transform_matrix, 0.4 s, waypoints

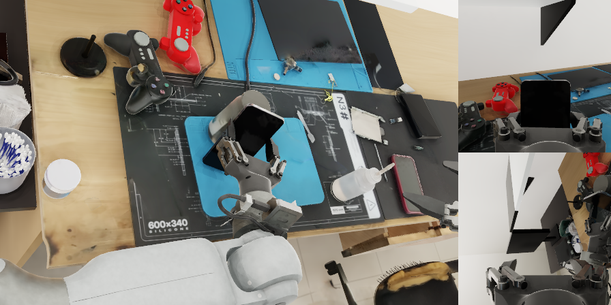R 245 -308 372, 50 81 -31, -14 -29 -95, 89. L 429 -253 113, 89 -34 -30, -36 -93 0, 77. Camera 143 207 716, 32 -53 -78, -19 -85 50
right matrix: 0.855 -0.136 0.500 0.245 -0.517 -0.285 0.807 -0.308 0.033 -0.949 -0.314 0.372; gripper: 0.089
left matrix: 0.285 -0.359 0.889 0.429 -0.105 -0.933 -0.343 -0.253 0.953 0.004 -0.304 0.113; gripper: 0.077

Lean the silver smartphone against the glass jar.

right matrix: 0.855 -0.135 0.500 0.245 -0.517 -0.287 0.807 -0.307 0.034 -0.948 -0.315 0.372
left matrix: 0.287 -0.363 0.886 0.432 -0.107 -0.932 -0.347 -0.252 0.952 0.004 -0.306 0.107; gripper: 0.036
